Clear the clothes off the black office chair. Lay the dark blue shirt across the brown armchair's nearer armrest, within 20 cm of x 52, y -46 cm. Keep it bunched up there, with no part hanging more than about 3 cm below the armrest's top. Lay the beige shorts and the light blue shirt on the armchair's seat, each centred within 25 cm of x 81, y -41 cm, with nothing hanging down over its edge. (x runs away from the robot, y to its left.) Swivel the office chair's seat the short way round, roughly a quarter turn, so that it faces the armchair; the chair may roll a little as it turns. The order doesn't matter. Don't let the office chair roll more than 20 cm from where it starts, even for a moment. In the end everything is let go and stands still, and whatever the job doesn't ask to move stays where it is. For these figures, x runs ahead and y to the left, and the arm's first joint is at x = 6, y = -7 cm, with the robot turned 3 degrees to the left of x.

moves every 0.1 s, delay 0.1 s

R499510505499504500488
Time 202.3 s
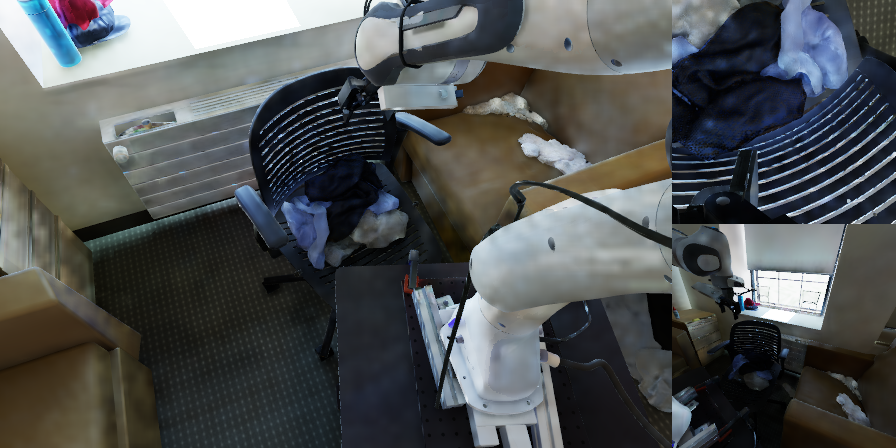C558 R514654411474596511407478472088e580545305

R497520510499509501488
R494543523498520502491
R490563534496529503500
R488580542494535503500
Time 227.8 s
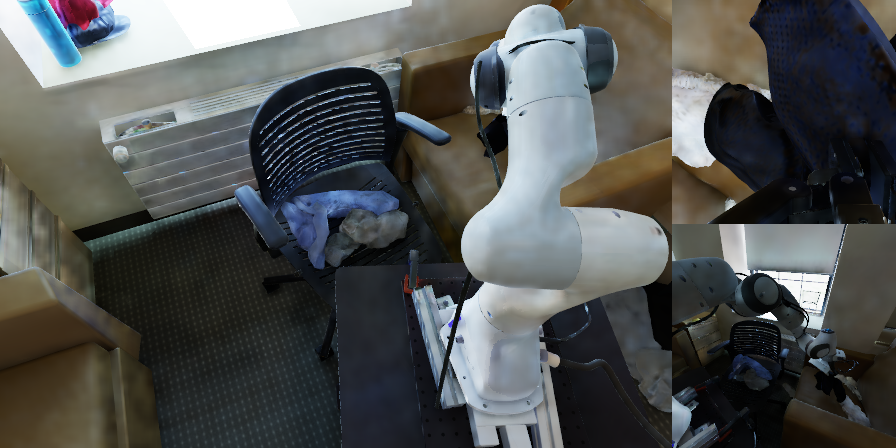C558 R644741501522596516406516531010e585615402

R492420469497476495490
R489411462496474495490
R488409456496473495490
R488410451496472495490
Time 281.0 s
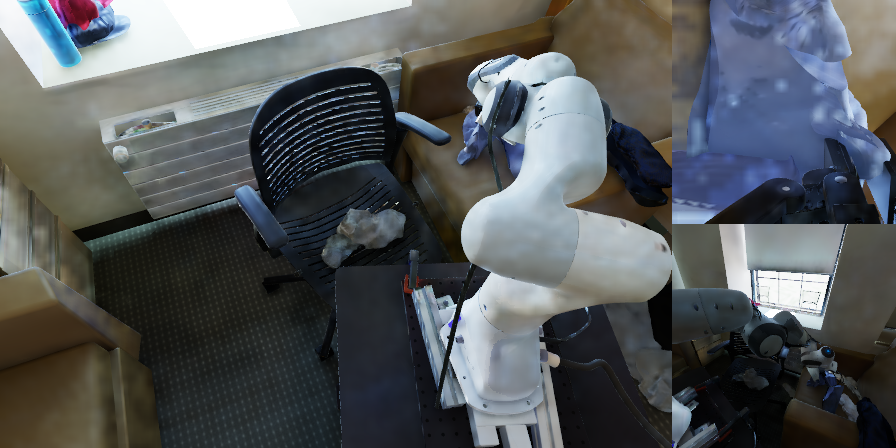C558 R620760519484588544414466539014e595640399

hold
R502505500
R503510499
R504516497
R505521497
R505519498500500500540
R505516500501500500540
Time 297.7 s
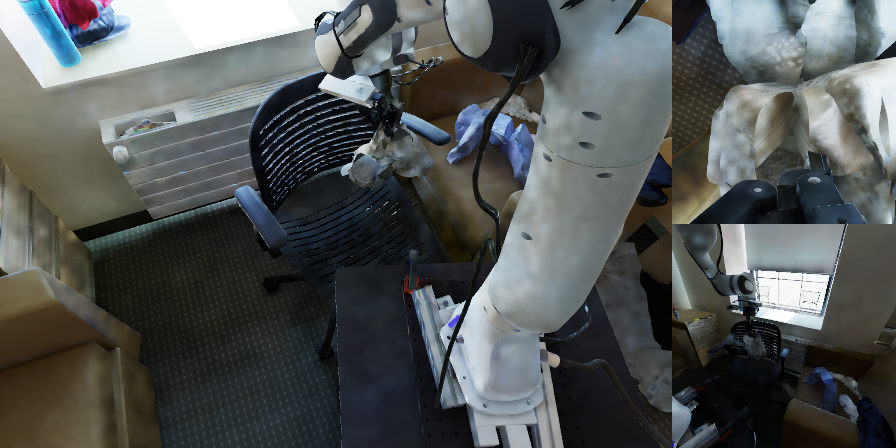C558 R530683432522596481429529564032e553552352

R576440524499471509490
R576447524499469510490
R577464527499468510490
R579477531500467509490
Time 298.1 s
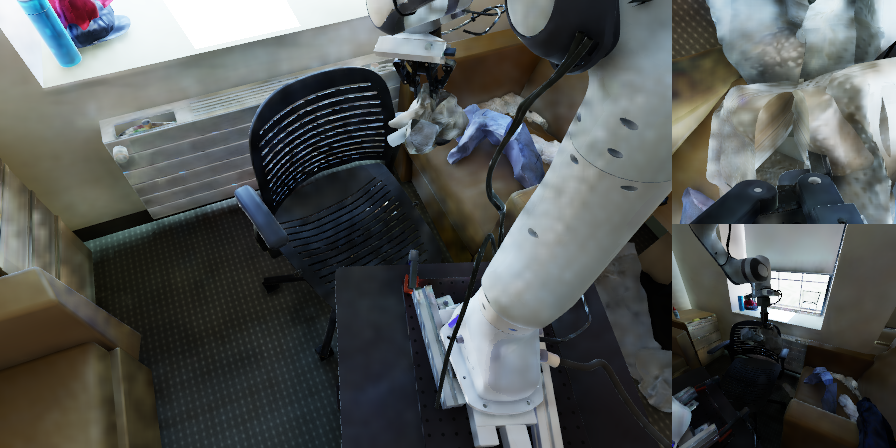C558 R553666443518597487412522543032e566548347

R579495536500467508490
R578509541501466508490
R574525545502468508490
R571537549502469508490
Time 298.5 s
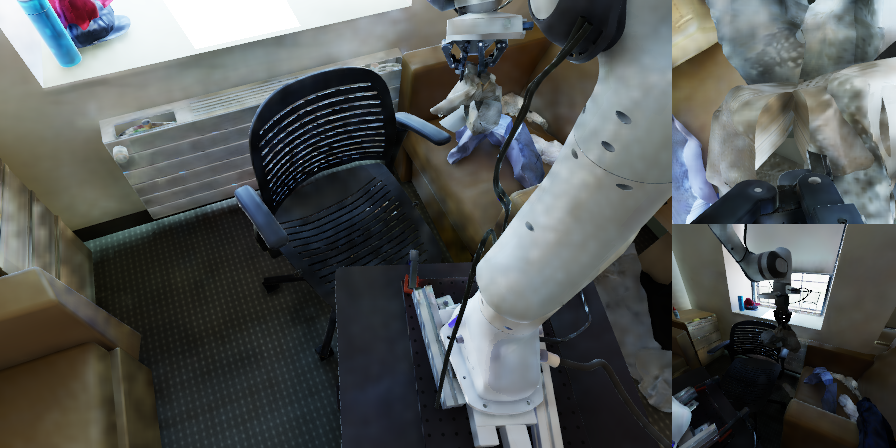C558 R578663453514599492402515513032e571548349

R570544551502470507490
R571548553502470507490
R569553553502469506490
R567557552502469507490
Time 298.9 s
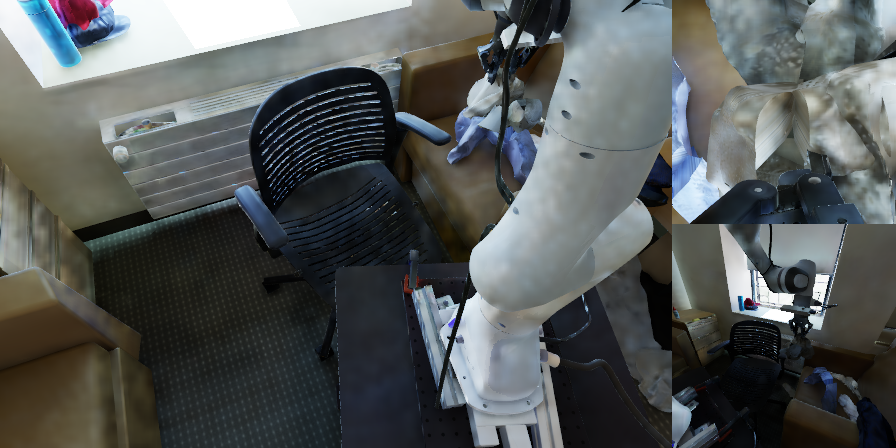C558 R600675465507600496401506484032e570555363

R561566547503471506490
R556574542503474506490
R545583534503483504490
R537589527503490503490
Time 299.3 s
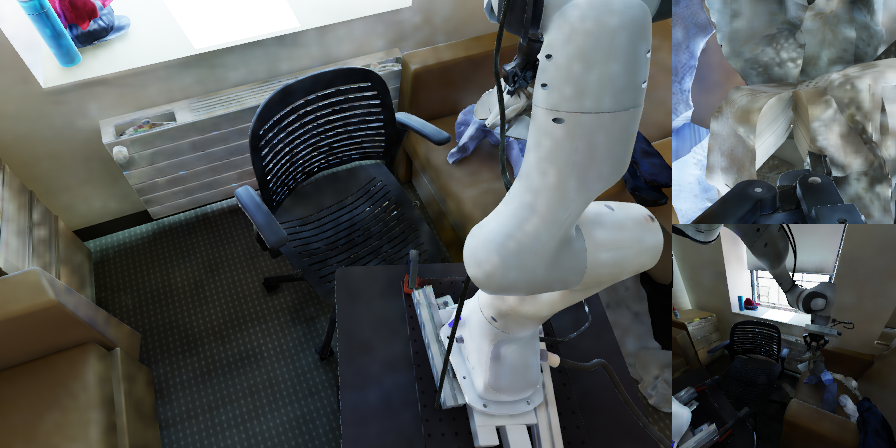C558 R618694474502600497409500459032e576569381

R525593519503494502490
R517595513503496501490
R513595509503497501490
R512594506504498500490
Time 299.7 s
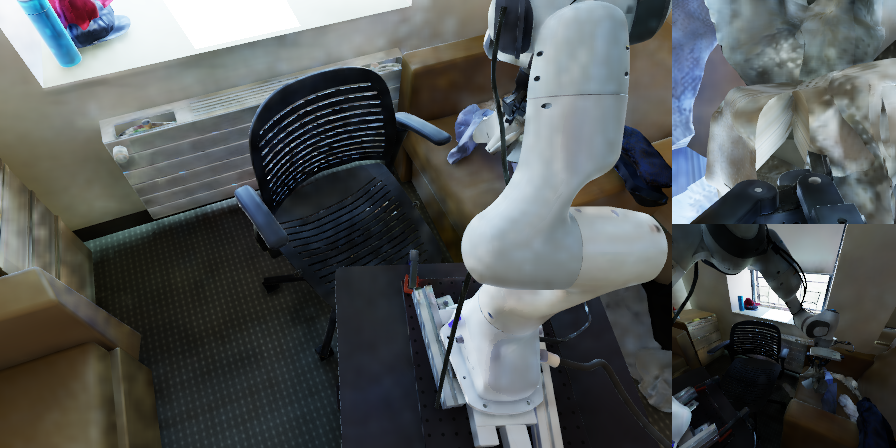C558 R625722477500600496411498454031e582586393

R513591505504499500490
R514589504504499500490
R513579505504499501490
R513570507504499501490
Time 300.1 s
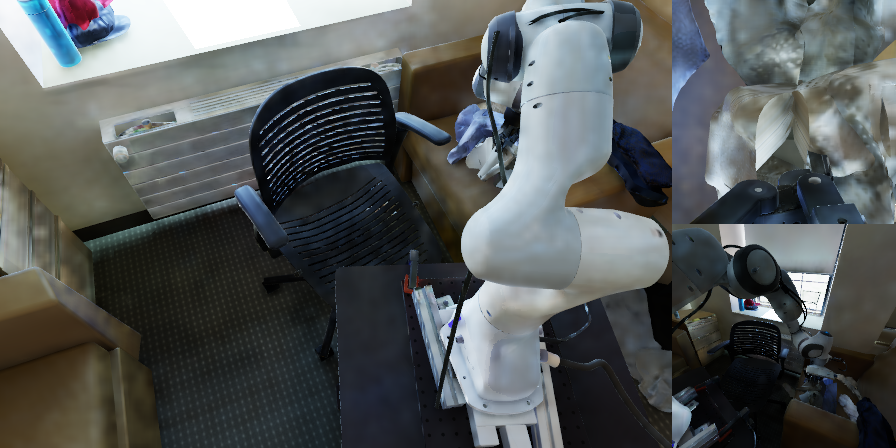C558 R626749474501600495411499454031e586604400

R511555509504499501490
R510545511505499500490
R509538511505499500490
R509536510505499500490
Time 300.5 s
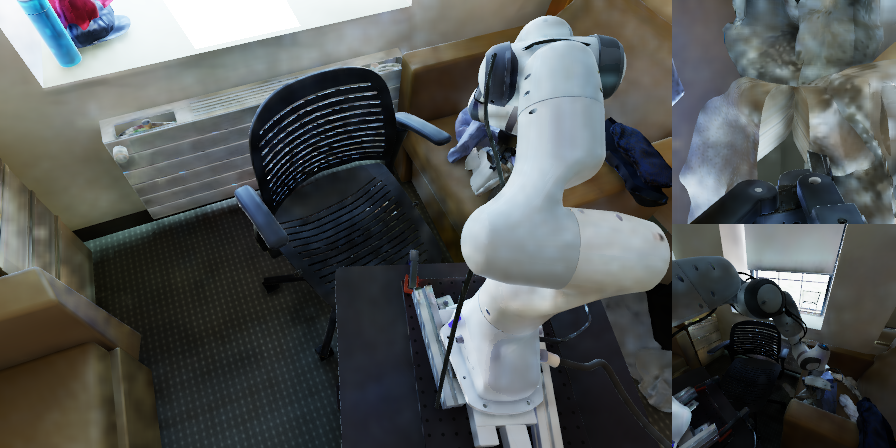C558 R627766474500600495412498453031e589619402

R510535508504500500490
R511535506504500499490
R511528505504500499490
R510522503503500499490
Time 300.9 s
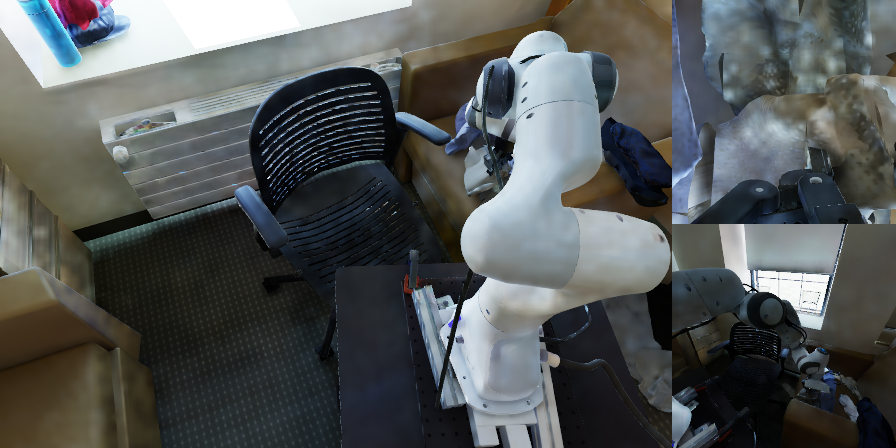C558 R627772476500600497412498453031e590626402

R509519500
R509519499
R509519499
R509519498
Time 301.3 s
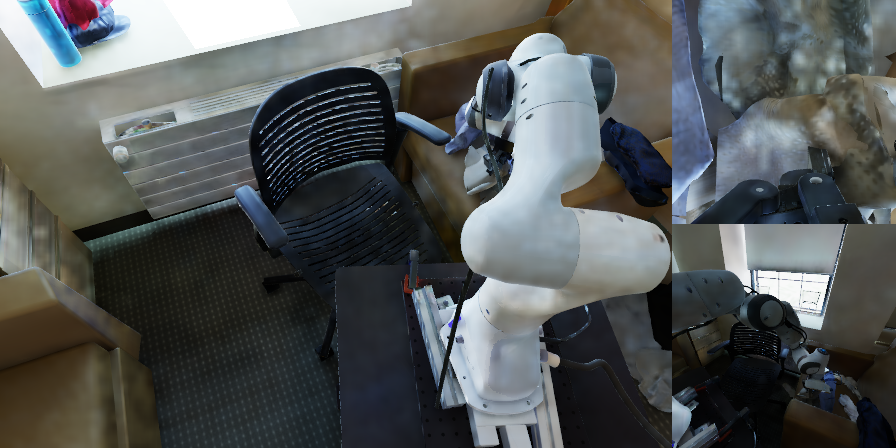C558 R627773477500600497412498452031e590627402

R509519498
R509519498
R509519498
R507512498
R505504498
R505504498502501500535
R505504498502501500535
R506505497502501499535
R506505497502501499527
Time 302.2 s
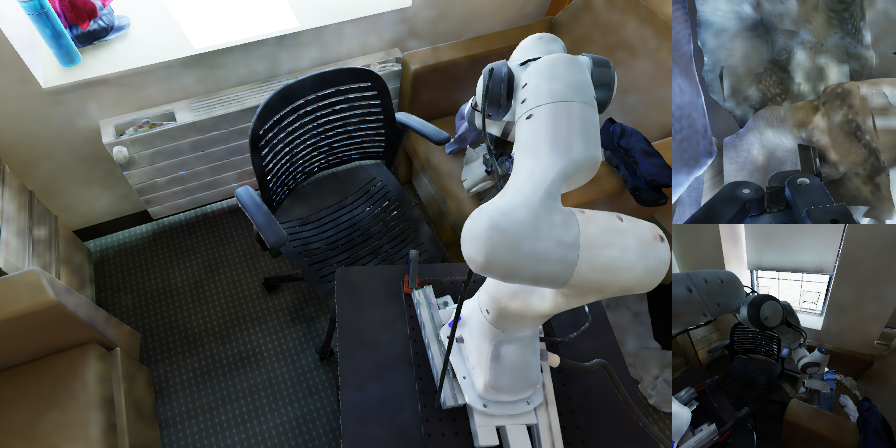C558 R627773477500600497412498452044e590627402

R506505497502501499517
R505505497502500500508
R504504496
R503502497
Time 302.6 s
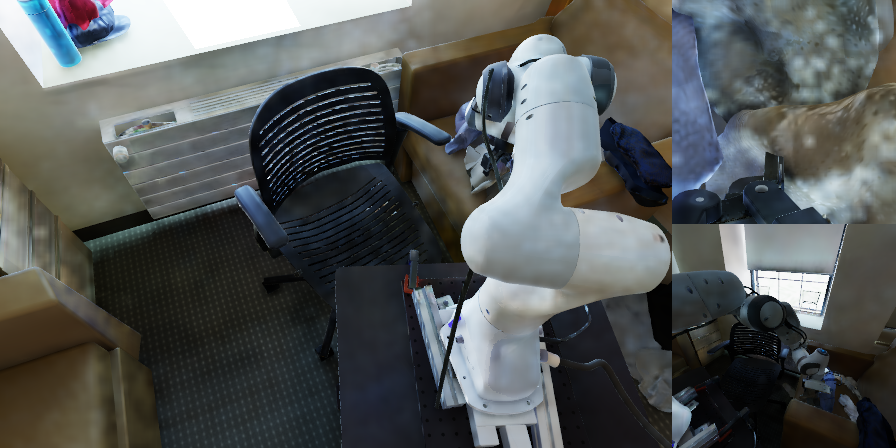C558 R628773477500600499412500453066e590627402

R501501497
R500501497
R500501497
R500501498
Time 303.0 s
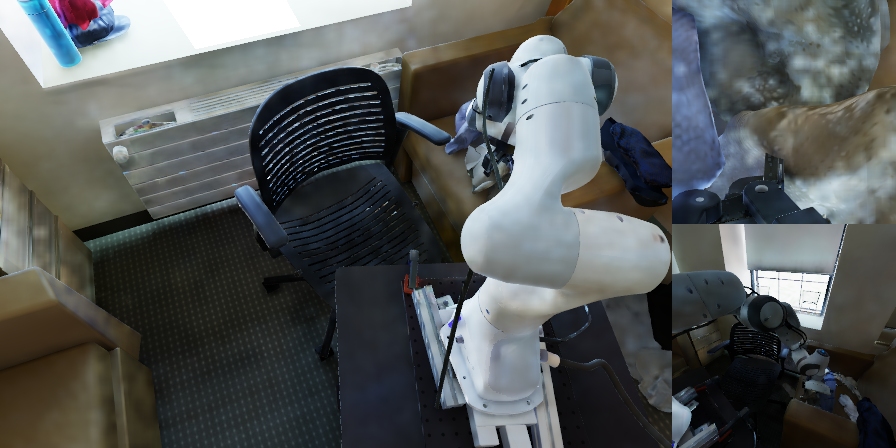C558 R628774477500600500412500453066e591627402

R500500498
R499486498
R499473498
R499444498
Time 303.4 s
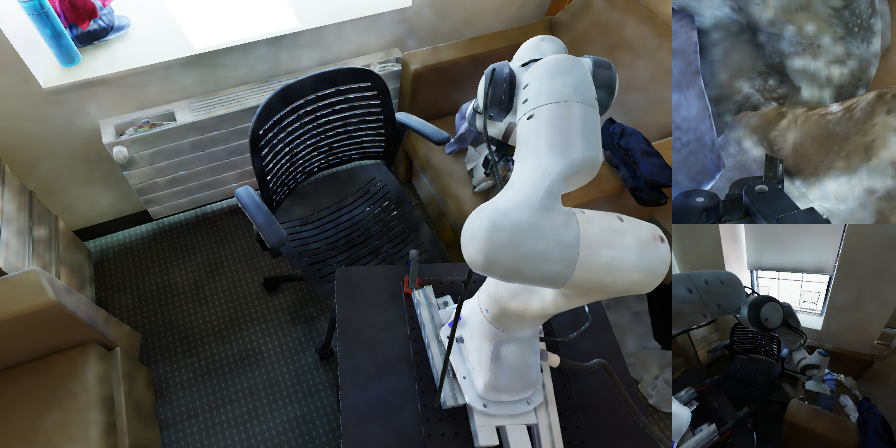C558 R628773477500600500412500452066e591626402

R498418498
R496396495499501500522
R493385488498502500522
R488383478497502500519
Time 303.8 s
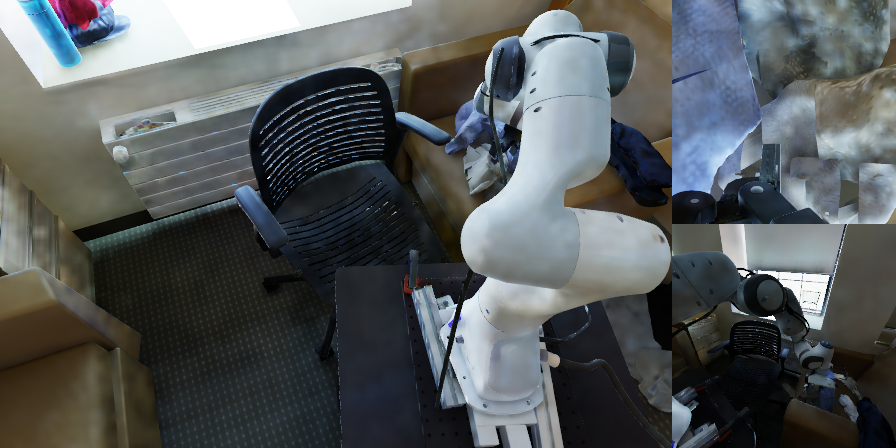C558 R631756479500600503411502454074e590612400

R486385471496503501509
R485388466495504501500
R485390465495505501500
R485391465496506500500
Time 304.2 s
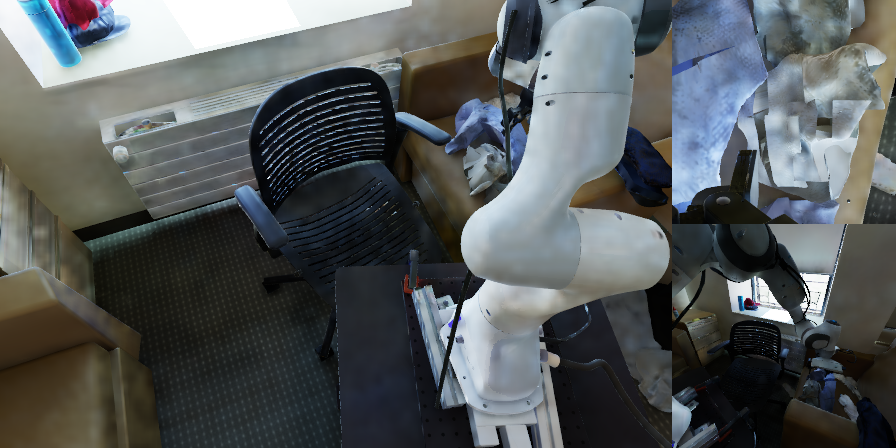C558 R630725476500600502411501455088e586587393

R485391466497507500500
R485394467497507500500
R486398468497507500500
R487411471497506500500
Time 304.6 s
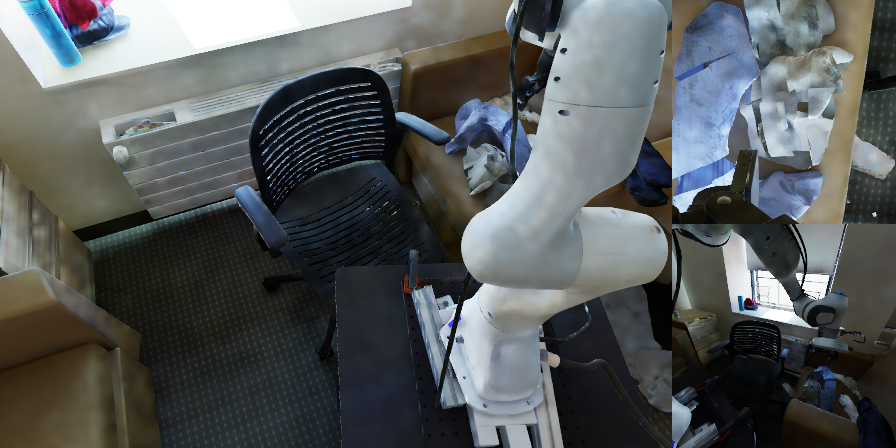C558 R629695470500600502409501458088e583568379

R489423474497506500500
R490443479498505500500
R492458483498504500500
R494474487497504499500
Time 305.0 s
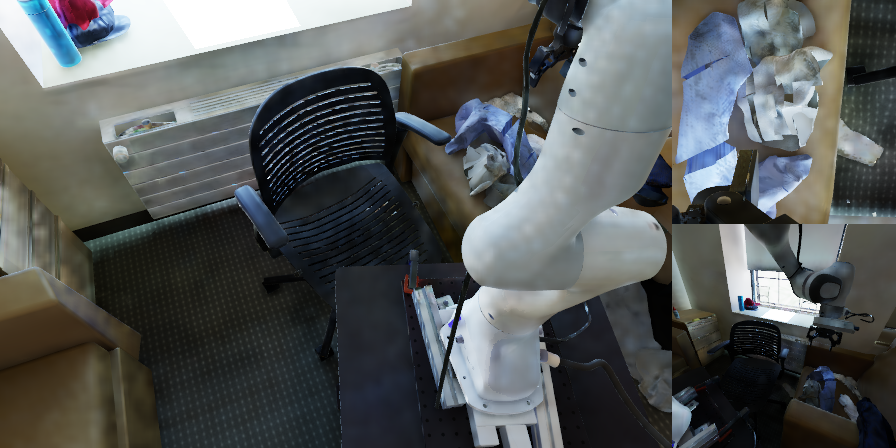C558 R627674465499600502408500461088e581557367

R495485489497503499500
R496490492497503499500
R496491493497503498500
R497490494497503498500
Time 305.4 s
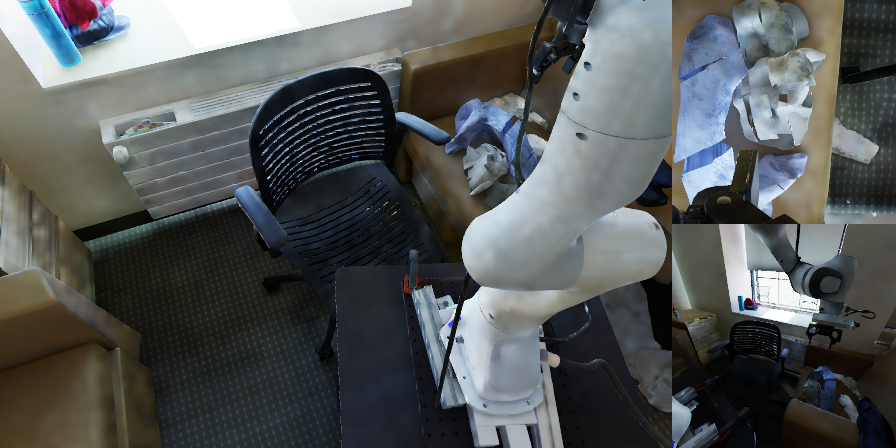C558 R627672464499600501408499461088e581556364

R497490495498503498500
R497490496498502499500
R498492497
R500495498
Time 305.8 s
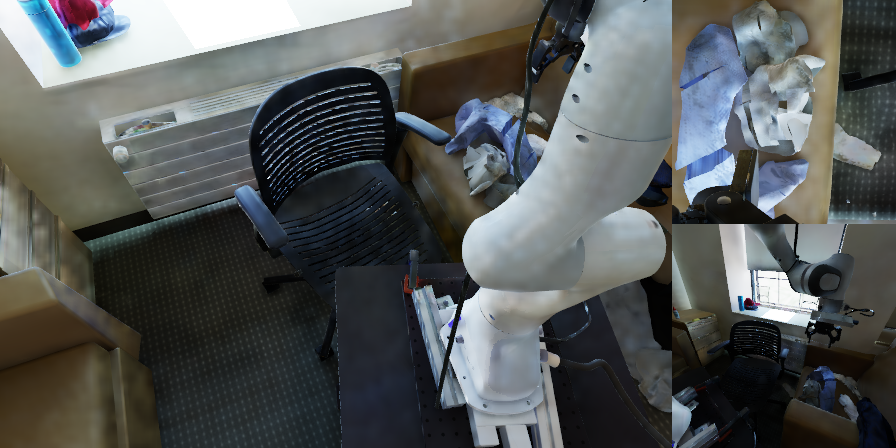C558 R626670463500600500407500463088e581555363

R501498499
hold
R500502501
R500502501
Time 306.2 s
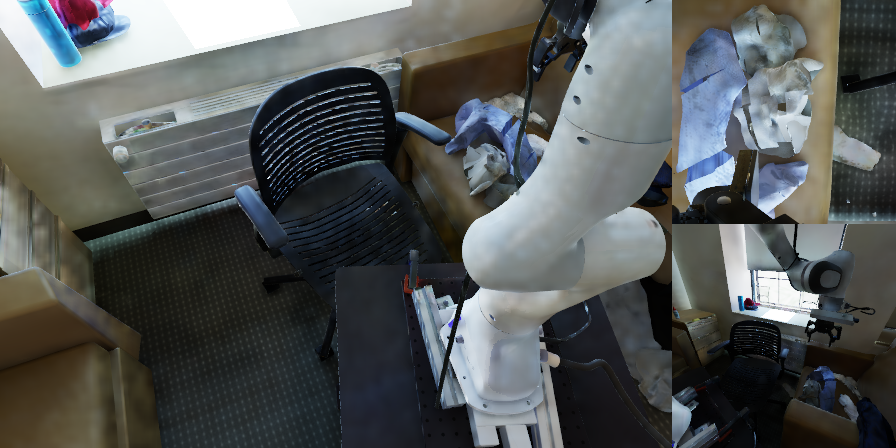C558 R626669462500600499407500464088e581555362

R500502501
R500502501
R500502501
R500502501
R500502501
R500502501
R501502501
R501501501
R501501502
hold
R501500502
R501499502
R501499502
R489502502502500500500
R478504502502499501500
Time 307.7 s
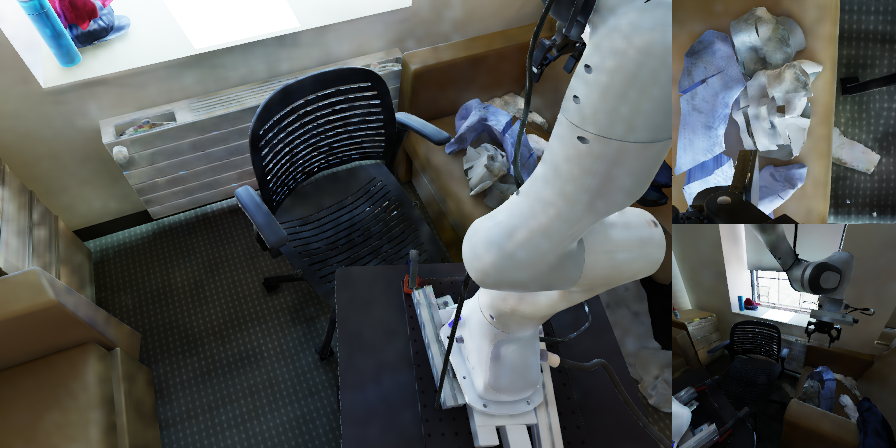C558 R626670462500600499407500464088e580555362

R451510502504499502500
R429515501506498503500
R411518498508498504500
R403517495509498504500
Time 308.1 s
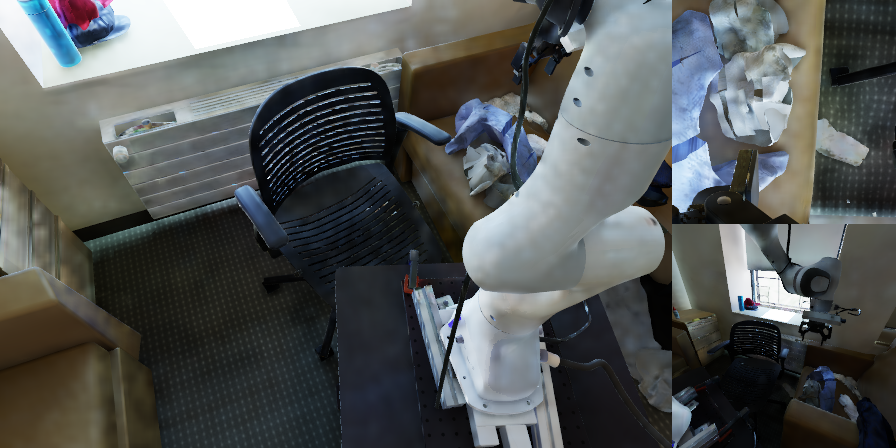C558 R613673464500600501408500461088e578554362

R402516492509499505500
R404515490509499505500
R408518487509499506500
R410520485508499506500
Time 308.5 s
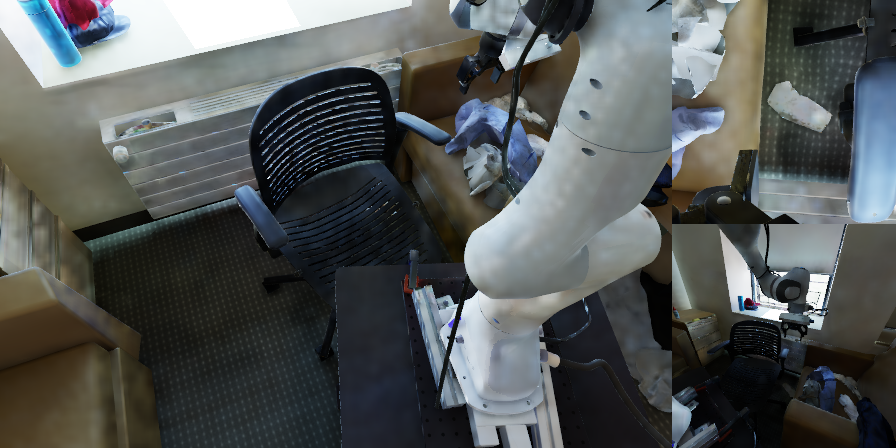C558 R583680465496600508410500457088e572553360

R413525481508499505500
R415528480508499505500
R418533477508499504500
R422539476508499504500
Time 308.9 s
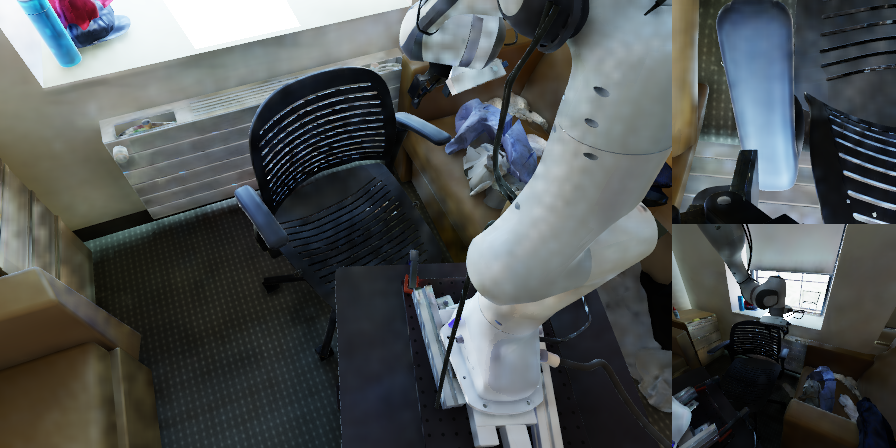C558 R554688461491598515412499453088e566553359

R425545475507499504500
R428549475507499504500
R431553482507499503500
R433557489508498503500
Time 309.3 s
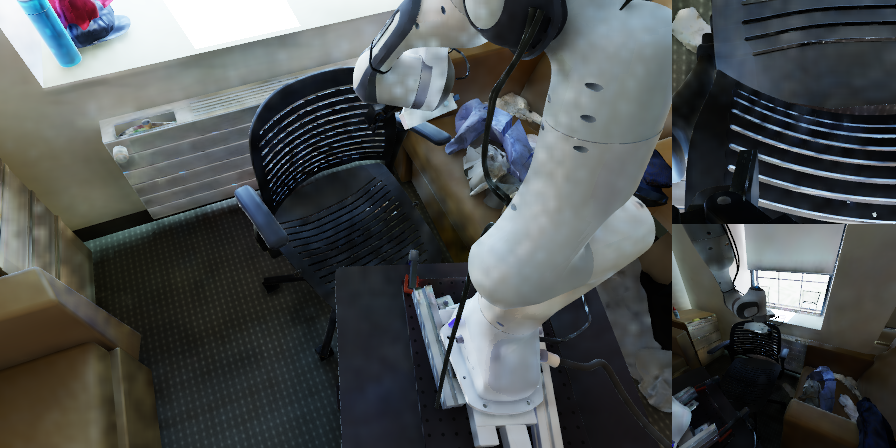C558 R528701453485597522413498451088e558558364

R436562502508498503500
R438567515508498503500
R444569531508498503500
R450571543508499503500
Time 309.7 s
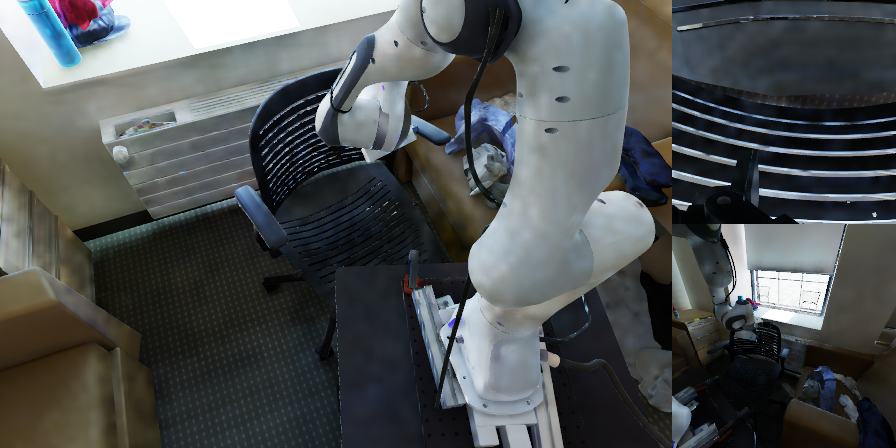C558 R507717450481594528415499447088e549570376

R459564546507499503500
R465557546507498502500
R474543539506498502500
R481532532506498501500
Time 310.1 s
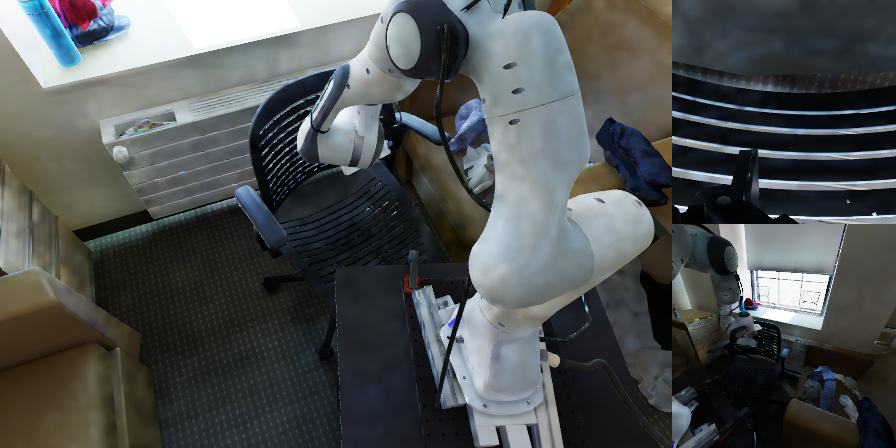C558 R494735459478592531416498446088e542589387

R489518522505499500500
R494509514504499500500
R497503509503499499500
R500500506503498499500
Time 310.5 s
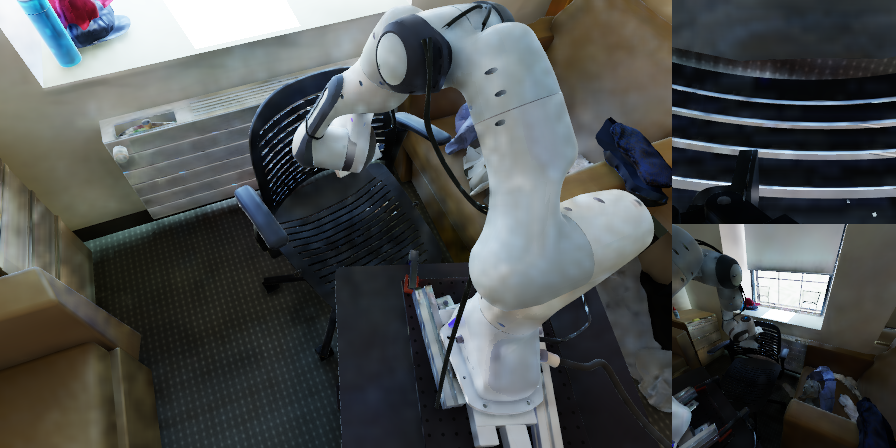C558 R490741465476591534416498446088e540598391

R501500504503498499500
R502500503502498498500
R502501502
R502501502
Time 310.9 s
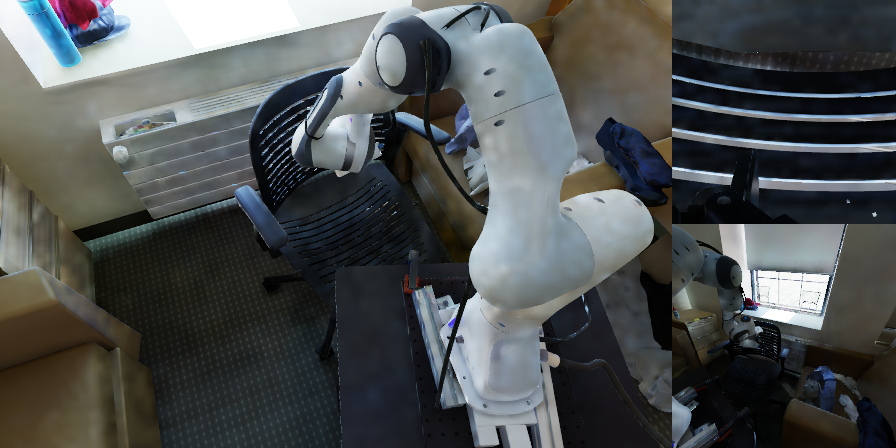C558 R490741466476591535416499445088e540598391

R502501501
hold
hold
hold
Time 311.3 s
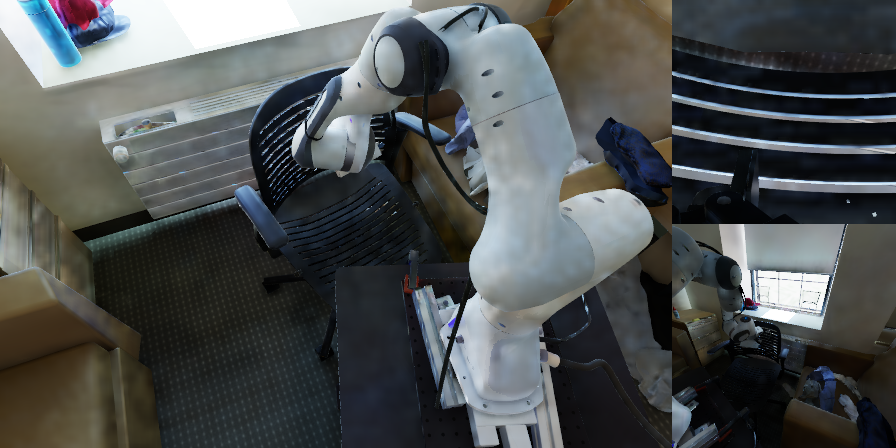C558 R490741466477591535417500444088e540598390

hold
hold
R495500505
R491499510
R488499514
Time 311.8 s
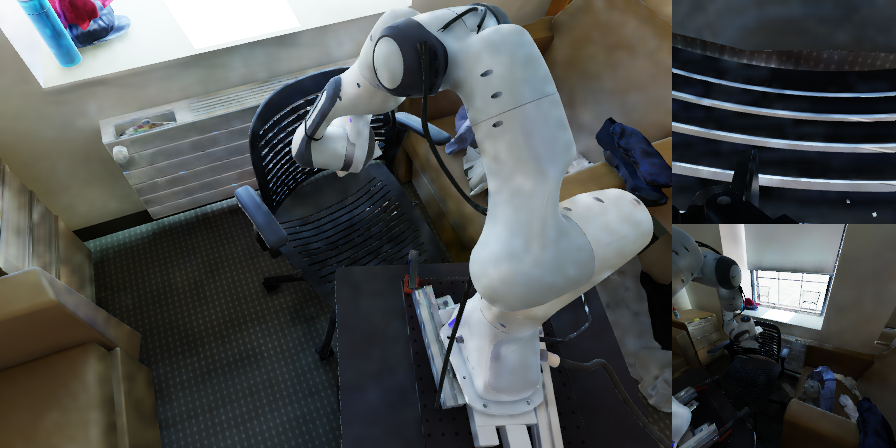C558 R490741467477590536417501444088e539599390

R486501515
R487500513498502501500
R489499512497503501500
R490497512497503501500
